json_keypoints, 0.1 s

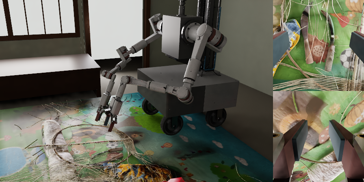R 626 1 132, 42 9 -90, 50 81 32, 30. L 627 290 203, 37 3 -93, 7 -100 0, 77. Camera 941 1682 960, -32 -88 -34, -94 34 0
{"right": {"points": [576.0, -10.8, 240.7, 614.1, -19.4, 124.6, 638.8, 20.6, 140.3]}, "left": {"points": [581.7, 287.1, 313.9, 629.9, 242.0, 202.6, 623.4, 338.4, 202.7]}}

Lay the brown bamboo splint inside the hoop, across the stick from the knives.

{"right": {"points": [575.0, -11.0, 239.2, 612.6, -19.4, 122.8, 638.4, 20.5, 139.1]}, "left": {"points": [581.7, 286.9, 313.9, 629.9, 241.1, 202.7, 623.3, 338.7, 202.7]}}
